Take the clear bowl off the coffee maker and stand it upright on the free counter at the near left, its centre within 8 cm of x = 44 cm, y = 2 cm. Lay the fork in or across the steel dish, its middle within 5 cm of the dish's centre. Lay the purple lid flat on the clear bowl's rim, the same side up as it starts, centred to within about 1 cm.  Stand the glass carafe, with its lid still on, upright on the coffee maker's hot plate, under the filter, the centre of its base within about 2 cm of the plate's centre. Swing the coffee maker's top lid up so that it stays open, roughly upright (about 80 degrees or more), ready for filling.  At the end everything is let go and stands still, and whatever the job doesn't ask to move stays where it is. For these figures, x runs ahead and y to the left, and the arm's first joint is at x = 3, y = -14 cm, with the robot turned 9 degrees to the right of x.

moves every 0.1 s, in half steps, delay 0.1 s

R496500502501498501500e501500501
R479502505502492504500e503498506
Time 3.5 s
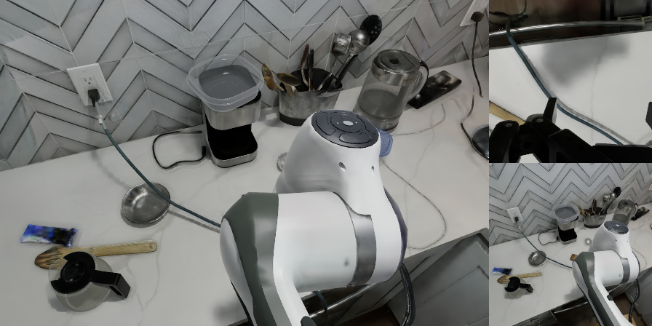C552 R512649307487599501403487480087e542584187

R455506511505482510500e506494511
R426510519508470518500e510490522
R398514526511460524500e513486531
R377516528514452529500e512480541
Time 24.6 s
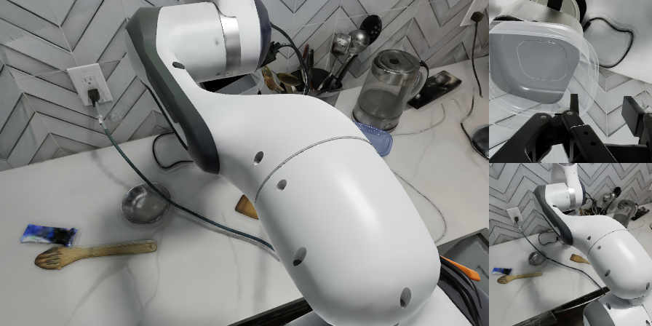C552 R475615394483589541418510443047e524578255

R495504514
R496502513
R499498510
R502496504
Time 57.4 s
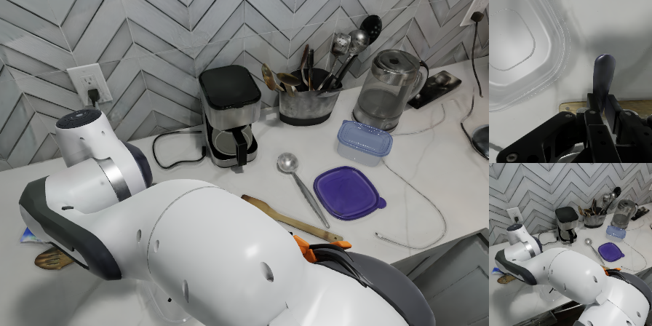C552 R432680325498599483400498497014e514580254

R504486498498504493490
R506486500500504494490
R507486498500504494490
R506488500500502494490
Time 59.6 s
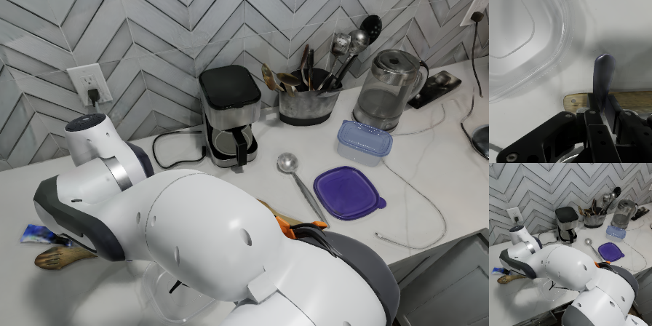C552 R433689333503598482400503500014e510584262

R490512561
R493508553
R496506545
R498506541
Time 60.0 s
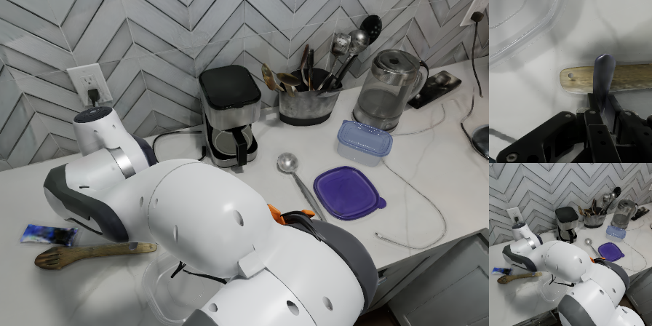C552 R432692341502599483400502500014e508588268

R499504534
R501506528
R503508524
R504508522
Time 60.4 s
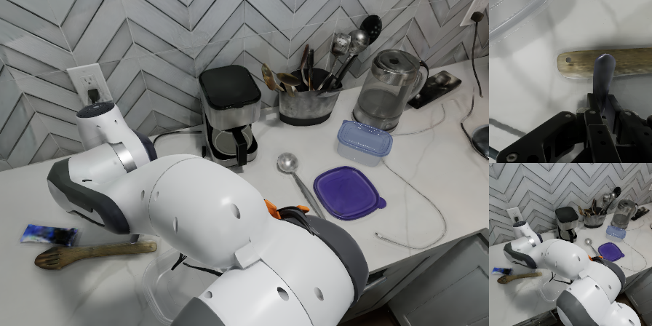C552 R432693345501599483400501500014e507590270

R504508522
R504508522
R505504518
R505502513
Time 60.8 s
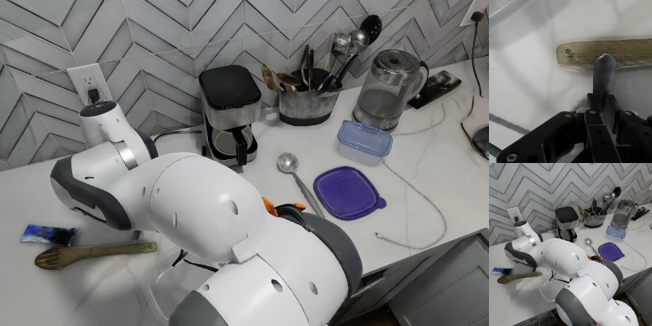C552 R431694348501599483400501500014e506592272

R506498508
R506498505
R506498505500496500514
R506498505500496500512
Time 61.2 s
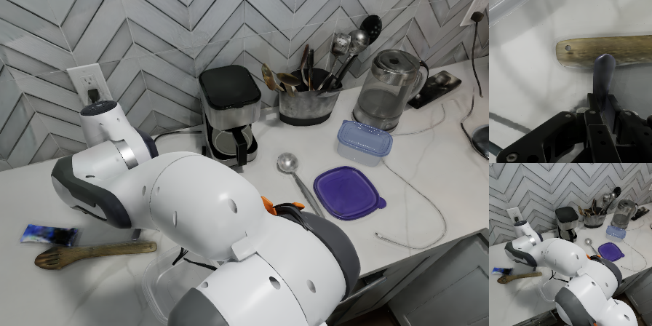C552 R431695348501599483400501500014e506592273

R504498504500498500512
R503500503
hold
hold
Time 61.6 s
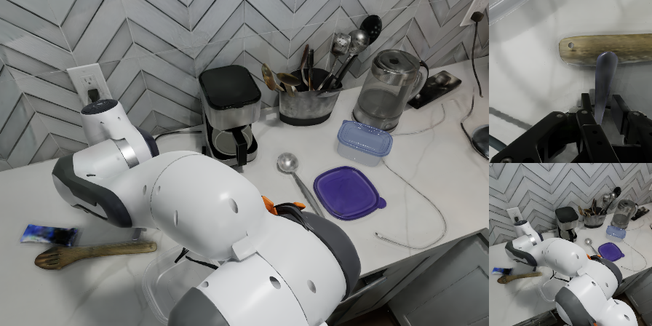C552 R432694349502599483400501499026e506592273

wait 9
R500478494
R499458489
R502420480
R503386470
R516372471503500503500
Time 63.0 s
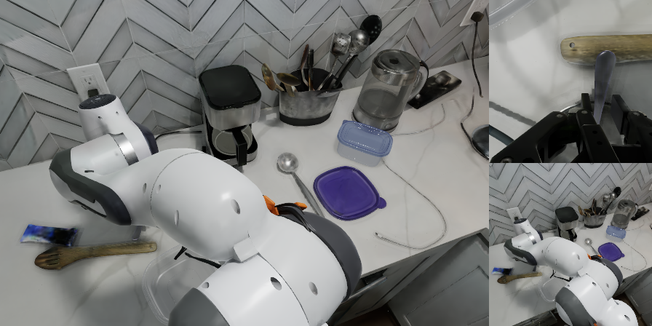C552 R432690349502599483400502498026e506591272

R529374475507500504500
R550398489516496506491
R571424502523494507491
R584448509526492507494
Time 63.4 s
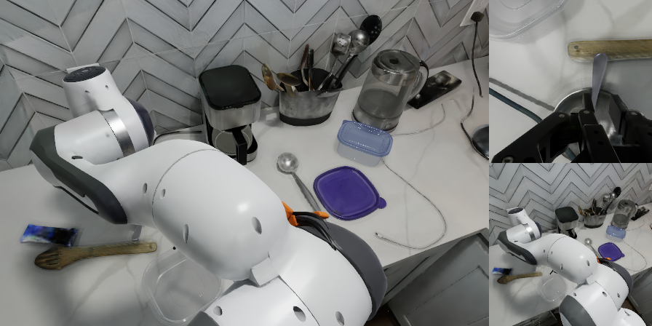C552 R435672349501599488400501497020e510586265

R594464518529492507500
R597472524530492506500
R597478527531492504500
R598480529534492504493
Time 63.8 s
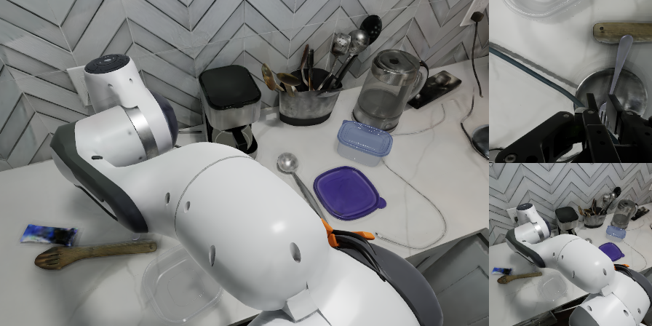C552 R446665354498600500400498494016e516580257

R596480531538490505493
R593480528538490505495
R593480528538488505500
R593478528537488507500
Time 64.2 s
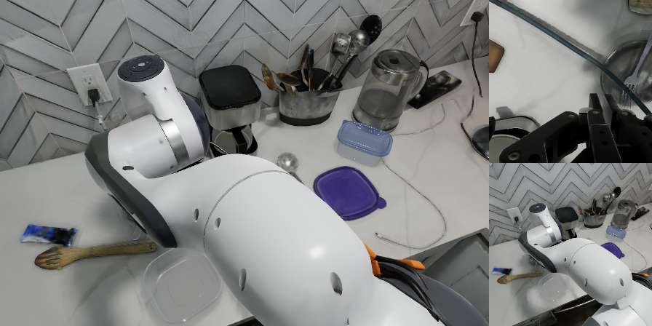C552 R458662362495599516401497489009e521577249

R593480528536490505500
R595480530536490505495
R593480531536490505500
R589480530536490505500
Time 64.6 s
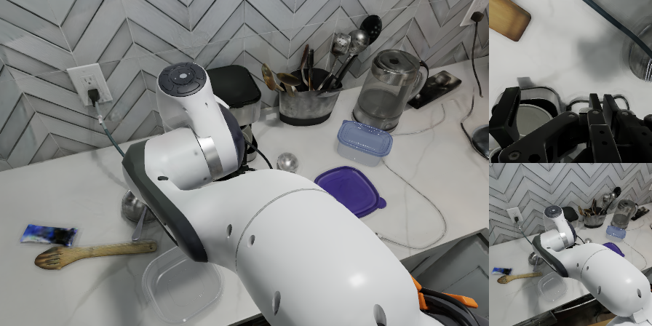C552 R470659370491594532401496484007e526575243

R589480530536490505500
R586480530536490505500
R583478527533490506500
R579478532534490507490
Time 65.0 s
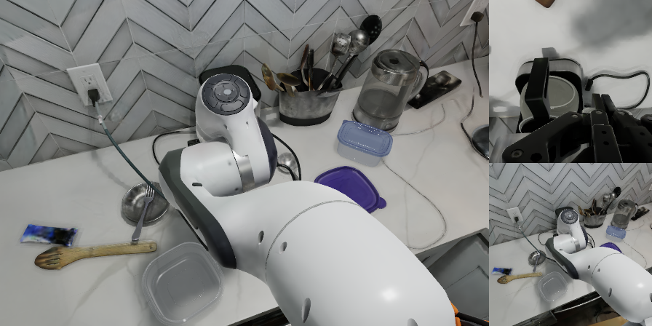C552 R483656378488588546402497479004e529574239

R578478536536490508495
R572480536536490508495
R552488520526492507500
R531492523524492506500
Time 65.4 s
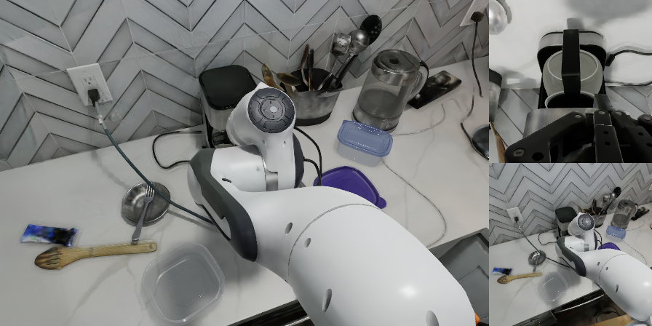C552 R495652386482579559404498474000e531574239

R510496528523494505500
R503498532523494505500
R504504534519496503500
R506506532517498502500
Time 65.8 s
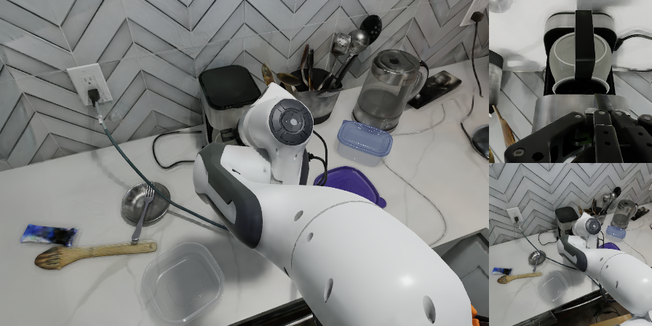C552 R497651390478572565405498470000e531574241

R508502529516498501500
R508498529516498501500
R508496527513500501500
R508496527513500501500
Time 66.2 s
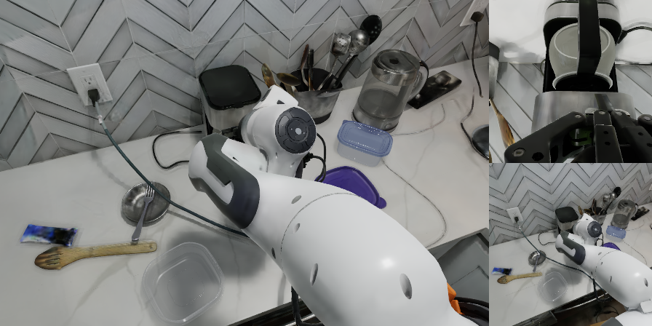C552 R497652393475569568405498468000e530574244

R505498527511502499500
R507498522511502499500
R508500518508504500500
R510500512507504498500
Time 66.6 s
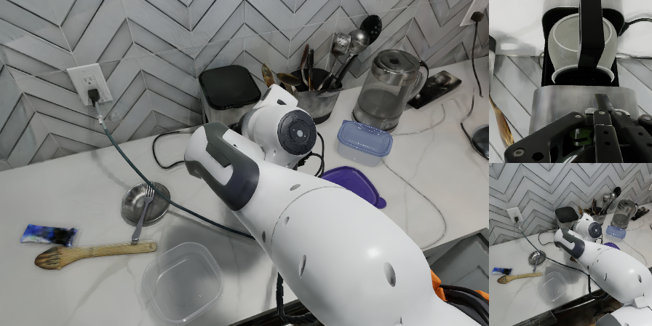C552 R496652396473566570406498466000e529575246

R513500509506504497500
R514498505506504497500
R514498505506504497500
R511500502
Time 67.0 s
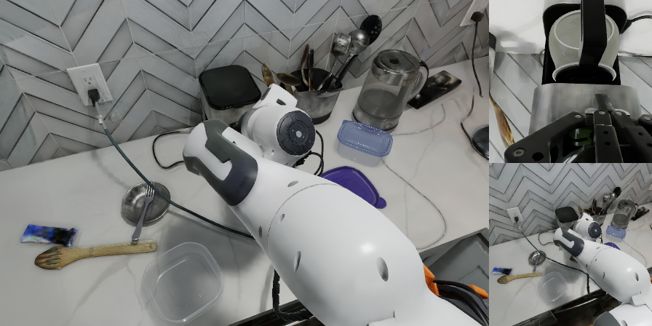C552 R496651397474565571406499466000e528575247

R508502500
R503504497
R501502496
R501502496
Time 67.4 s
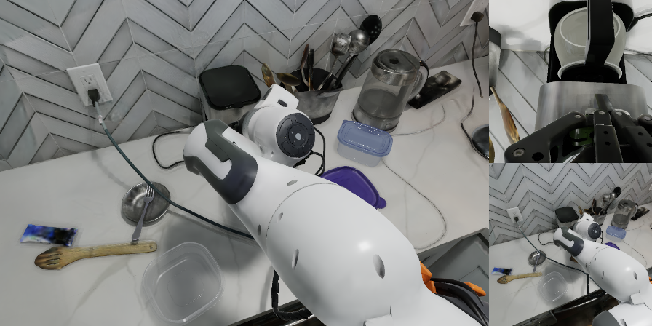C552 R497651398475564573405500468000e528575248

R501502496
R501502496
R501500496
R501500496
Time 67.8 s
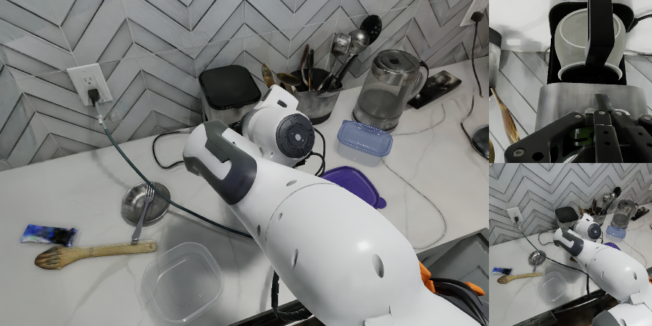C552 R497652398476564573405501468000e528575248

R500498497
R500498497
R500498497
R500498497
R500498497
R500496497
R500496497
R500498497
R500498497
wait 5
R496496507
R492492517
R490484523
R490476529
R491468527
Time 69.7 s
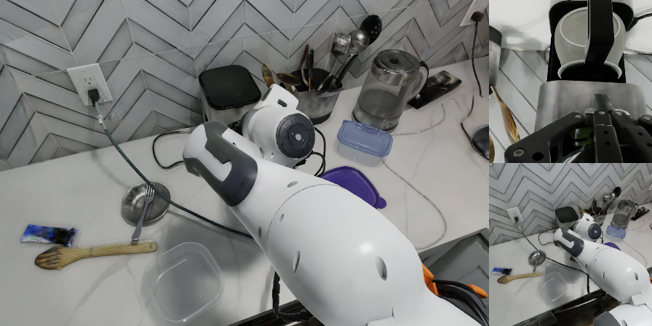C552 R497650398476564573405501467000e528575247

R495462523
R499460518
R503456514
R505454513
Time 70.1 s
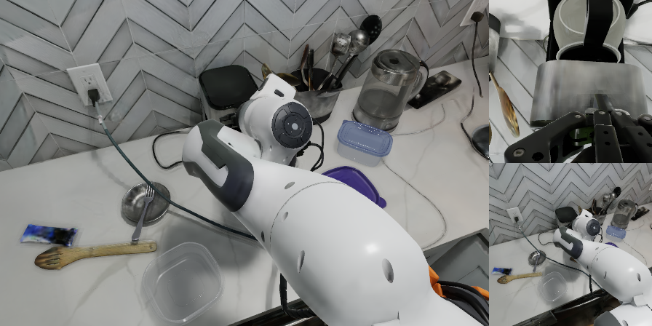C552 R495645400475563574406502467000e528575247

R505452513494500503500
R500442524
R495434538
R490426553
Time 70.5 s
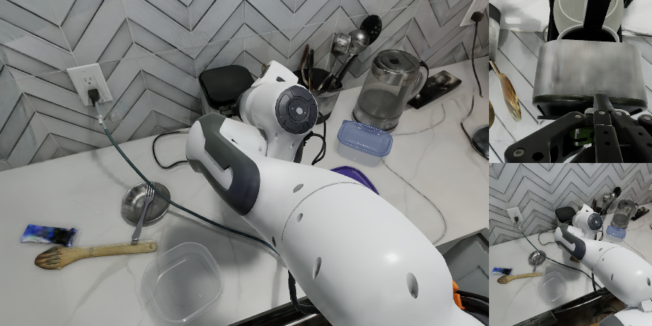C552 R495638401474563573406501466000e530575245

R486426566
R480422590
R474422614496504499500
R472438626497506497500
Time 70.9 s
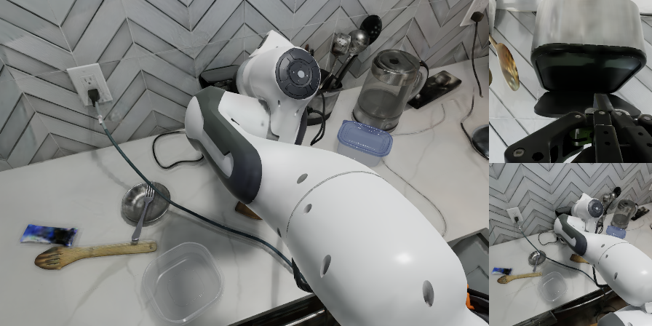C552 R492625406472563573406499465000e529575247

R472454632496506496500
R473470630496506496500
R476480627496506496500
R477484626497506497500
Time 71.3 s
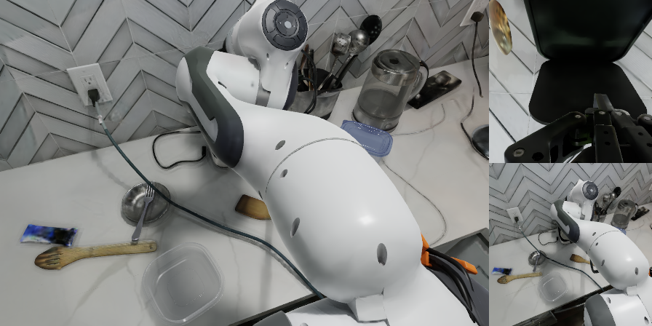C552 R488615419472563573406499465000e524579257

R480492614497506497500
R482500603497506497500
R484506591496506499500
R485508584
